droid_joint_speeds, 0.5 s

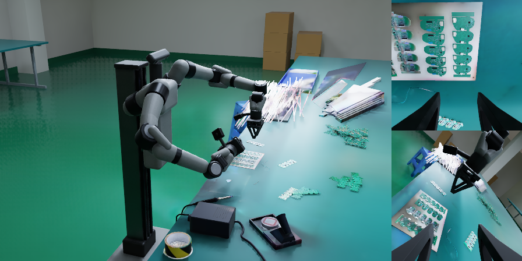R joints -32 59 -54 -98 21 -58 -35, 429 -49 165, 1 100 0, 77 0 64, 48. L joints -51 58 -43 -97 -31 -71 -75, 463 225 109, 2 -1 -100, 7 100 -1, 40. Torso joints 518. Base. Camera 800 -1645 819, -31 89 -34, 94 33 0

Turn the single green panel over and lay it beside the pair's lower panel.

[0.00, 0.00, 0.00, 0.00, 0.00, 0.00, 0.00, 0.45, -0.03, 0.01, -0.03, 0.01, -0.02, 0.00, 0.03, 0.55, 0.000, 0.000, 0.000, 0.000]
